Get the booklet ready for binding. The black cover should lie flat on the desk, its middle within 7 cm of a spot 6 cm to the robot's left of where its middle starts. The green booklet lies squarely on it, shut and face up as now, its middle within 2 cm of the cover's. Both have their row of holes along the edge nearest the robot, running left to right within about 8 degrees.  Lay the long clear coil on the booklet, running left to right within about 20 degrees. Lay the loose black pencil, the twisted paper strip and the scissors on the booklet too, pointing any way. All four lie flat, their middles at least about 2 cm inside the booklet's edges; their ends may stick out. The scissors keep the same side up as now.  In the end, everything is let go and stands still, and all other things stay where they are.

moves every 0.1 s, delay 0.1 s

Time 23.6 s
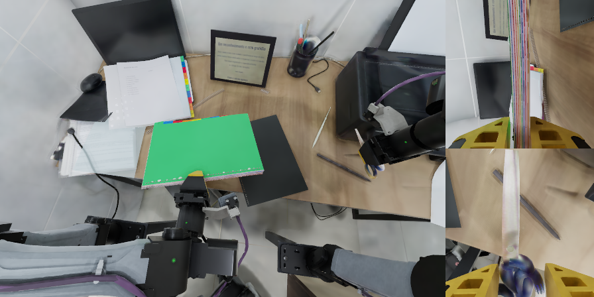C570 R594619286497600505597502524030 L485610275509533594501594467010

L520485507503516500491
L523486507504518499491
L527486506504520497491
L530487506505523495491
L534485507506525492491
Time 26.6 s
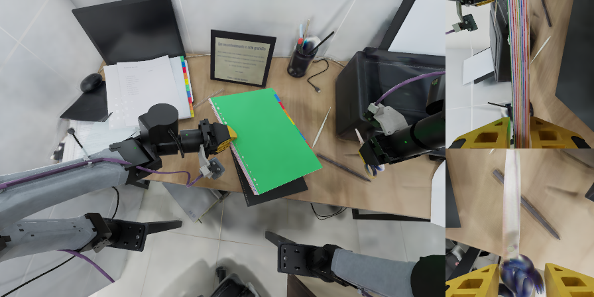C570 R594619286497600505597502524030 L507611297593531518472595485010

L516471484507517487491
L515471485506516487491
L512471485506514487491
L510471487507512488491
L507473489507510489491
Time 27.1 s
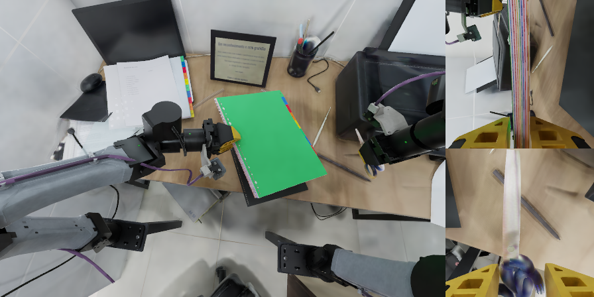C570 R594619286497600505597502524030 L510610296595528511473595487009

L506478491506508491491
L504483493504506493491
L502489495503504495491
L501494498502502497491
hold
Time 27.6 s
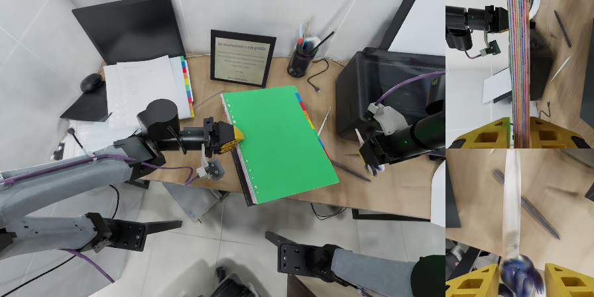C570 R594619286497600505597502524030 L512603293598519505481598494009

hold
L499504501
L499504501
L499504501
L499504501
L499504501
L499504501
L499504501
L499504501
L499519501499499504491
L499534500498499506491
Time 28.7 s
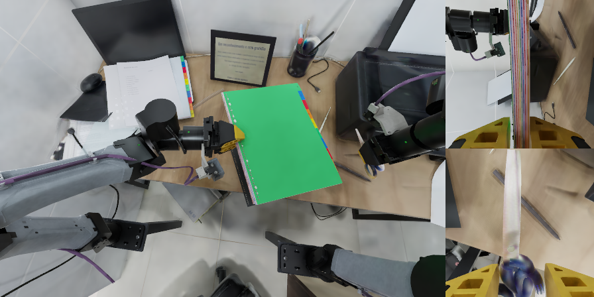C570 R594619286497600505597502524030 L512602293598518504483598495009

L499534500498499506491
L498543498497499507491
L499545497498500506491
L499534497499500504491
L500536496500501504491
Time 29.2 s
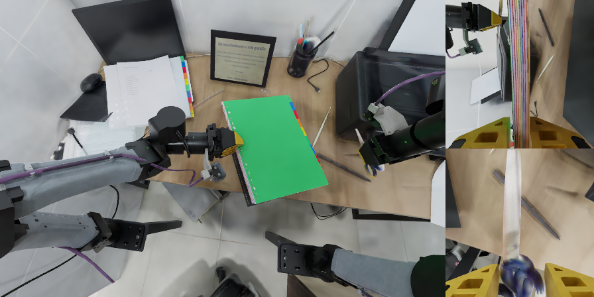C570 R594619287497600505597502524030 L512616294597526505475596491009

L500537495500501504491
L501528494501502502491
L500535494500501504491
L499539493500502505491
L500531494500502503491
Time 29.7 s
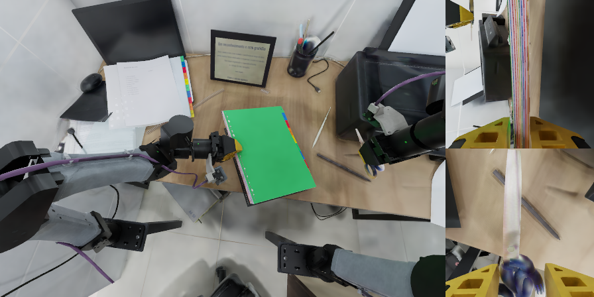C570 R594619287497600505597502524030 L511628295595531506469595490009

L499527493
L499520492
L500517492
L499519493
L499515492
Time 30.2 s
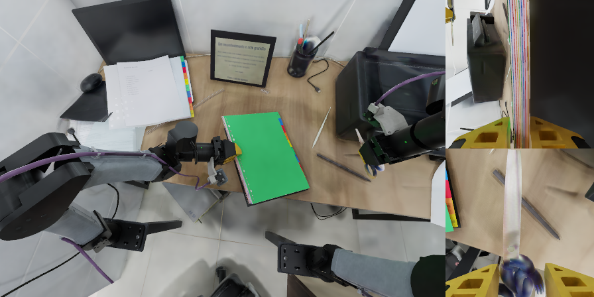C570 R594619287497600505597502524030 L511637295594534506467594490009

L499510491
L498507491
L498507491
R487504501 L498510491498501506521
R474508503499500499490 L498514491497500511521
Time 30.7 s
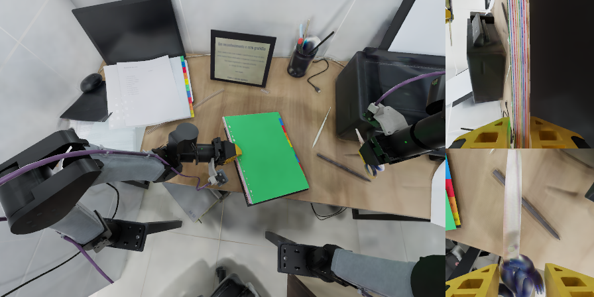C570 R594619287497600505597502524030 L511639295594533506468594491011

R463513502498501499490 L496519491496498517517
R455515500497501500490 L493524490494496521500
R456514498497503500490 L490524491494494524500
R459512498498505499490 L487524491494494525500
R460513498498505499490 L486525491494494524500
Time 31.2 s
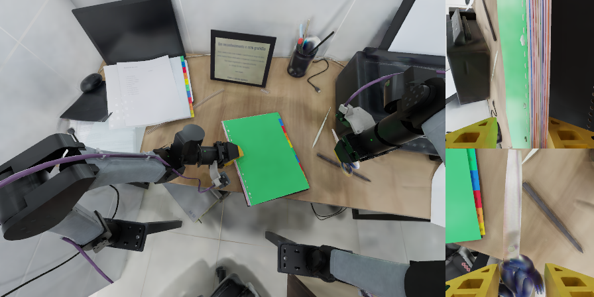C570 R580623289497600502596502526030 L511643294589545509456589490029

R460513498498505499490 L485526491494495523500
R460514497498505499490 L484526490495495522500
R461516497498505499490 L484525490495496521500
R462519497497505499490 L483521489496495521500
R463522497497506498490 L480517489497494521500
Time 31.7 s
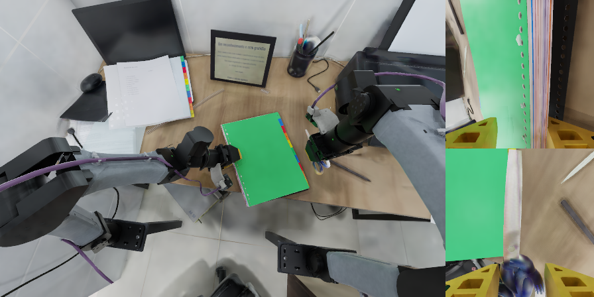C570 R564627291498600501597502526030 L510650294578561514441580486029

R470523497496505498490 L478510488497496518500
R477526496496505498490 L477502488496497514500
R483525495496505499490 L477496489496498510500
R485524495496504499490 L476495488496499508500
R485523495496502499490 L469493485493496513500
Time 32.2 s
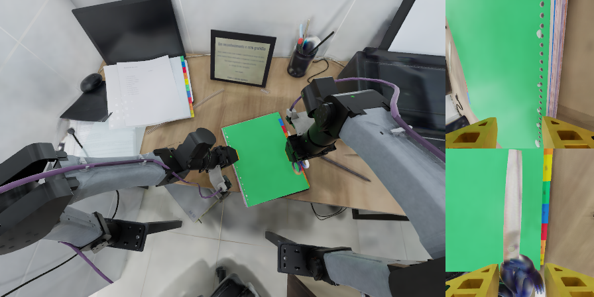C570 R553632292498600501597501523030 L507648294573566519435575486029

R486523495496502499490 L462497481490493519500
R488521493496501499490 L457502479487491523500
R493517493496501498490 L463508481487491521500
R494516492496501498490 L465511483487491521500
R495516492496501498490 L466513481487491520500
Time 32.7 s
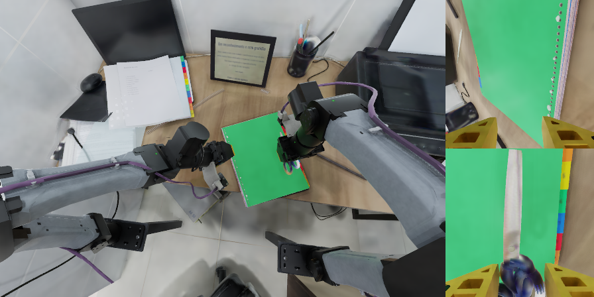C570 R548636293498600501598501522030 L502638294568570523433572482029

R495517491496501498490 L467511480487492519500
R496517491496500498490 L469507480488493517500
R497516491495500498490 L471507482489493516500
R498515491495500498490 L471508482489493516500
R497515490495500498490 L471509481489494516500
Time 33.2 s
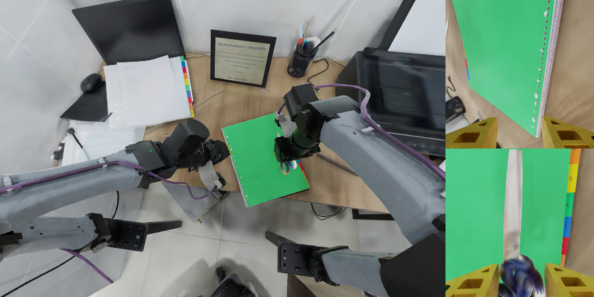C570 R547637293498600502598501521030 L499636293560576525428565475030

R497514490496500498490 L471508481489494516500
R497514490496500498490 L473508481490495515500
R499514490495500498490 L475509481491496513500
R499513490495500498490 L476511481491497512500
R500512490495500498490 L477512482491497512500
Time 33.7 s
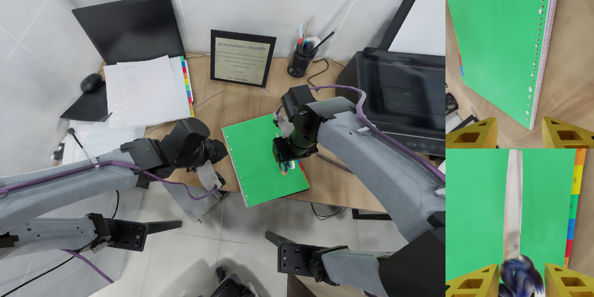C570 R546638293498600502598501521030 L497635293556579525427562471030

R500512490496500498490 L478513482491497511500
R500511490496500498490 L478512483491497511500
R500510491496500498490 L479512483492497511500
R500506495 L480512484492498511500
R501503497 L482512486493499510500
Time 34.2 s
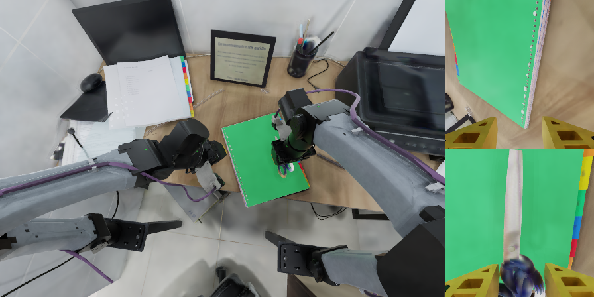C570 R545641292499600499598501521030 L495635292554580525426559469030

R501501498 L484512489494499509500
L486511491495499507500
L489508493496500506500
L492506494497500504500
L495504496498501503500
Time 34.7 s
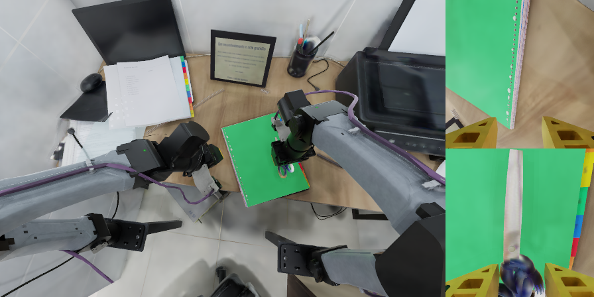C570 R546641291500600498598500521030 L492637289548585521423553465030

L498502498
hold
hold
L502499501
L502499501
L502499501
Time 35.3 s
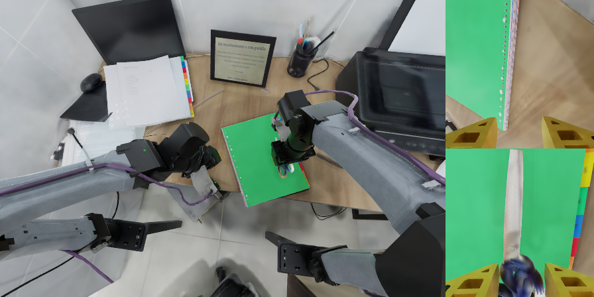C570 R546641291500600498598500521030 L491637288547586520421551464030

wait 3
R501507503500499500490
R502515505500498500490
R502515506
R502517509501497501490
R502516511502496501490
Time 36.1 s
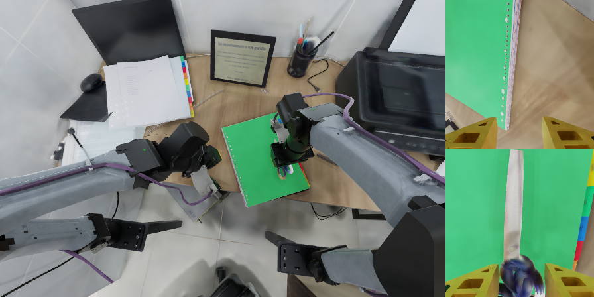C570 R546644291500600497598500521030 L491637288547586520421551465030

R502515512502496501490
R502513511502497501490
R502512509
R502511507
R502510506
